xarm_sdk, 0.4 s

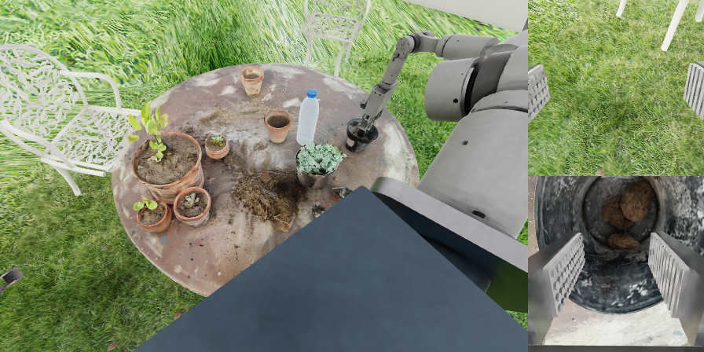R 373 -762 97, 0 -1 -100, 18 -98 1, 43. L 602 450 42, 73 2 -68, 2 -100 -1, 81. Base. Head -36 54. Camera 47 -36 777, 45 -35 -82, -59 -81 1
right.set_servo_cartesian([372.9, -762.4, 96.7, 179.6, 0.0, 10.2])
right.set_gripper_position(455)
left.set_servo_cartesian([601.9, 449.6, 41.8, -179.2, -47.2, 0.4])
left.set_gripper_position(849)
base.move(0.0, 0.0, 0.0)
head.move(-35.5, 54.4)

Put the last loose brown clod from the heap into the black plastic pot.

right.set_servo_cartesian([374.4, -755.7, 118.2, 179.7, 0.0, 9.6])
right.set_gripper_position(470)
left.set_servo_cartesian([601.8, 449.6, 41.8, -179.2, -47.1, 0.5])
head.move(-35.5, 54.3)
